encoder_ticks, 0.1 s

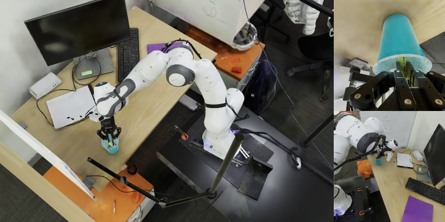R joints 6 35 31 -113 25 130 -124, 392 425 109, -46 40 -79, -67 -75 1, 16. Camera -263 709 1733, 31 -34 -89, -75 -66 0
2112,2446,2404,757,2333,3531,634,16

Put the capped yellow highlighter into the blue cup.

2115,2468,2404,780,2318,3522,626,27
